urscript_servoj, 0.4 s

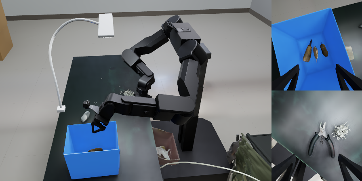R joints -55 -1 107 -105 -65 -68 66, 261 102 40, 13 13 -98, 70 -72 0, 83. L joints 48 -61 -34 74 69 -13 -71, 522 478 245, 48 -13 -87, -25 -97 0, 71. Camera 432 1384 1056, -9 -82 -56, -99 11 0
servoj([-0.9672, -0.0092, 1.8713, -1.8349, -1.1313, -1.1845, 1.1569]) # right
rq_move(42) # right
servoj([0.8460, -1.0693, -0.6015, 1.2865, 1.2118, -0.2320, -1.2456]) # left
rq_move(75) # left

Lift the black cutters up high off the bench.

servoj([-0.9379, 0.0068, 1.8735, -1.7838, -1.1320, -1.1488, 1.1280]) # right
rq_move(41) # right
rq_move(74) # left
